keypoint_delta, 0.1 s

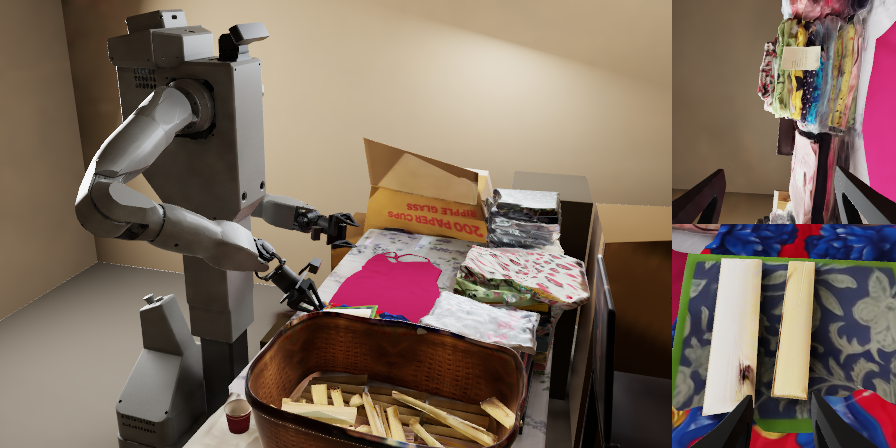R -48 789 1504, 73 66 -15, -21 1 -98, 35. L 59 739 1915, 73 2 -68, -8 99 -6, 68. Camera 961, 0 34 94, 100 0 0

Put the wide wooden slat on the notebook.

R506450467499503509497502496 L502499500499503500500494500
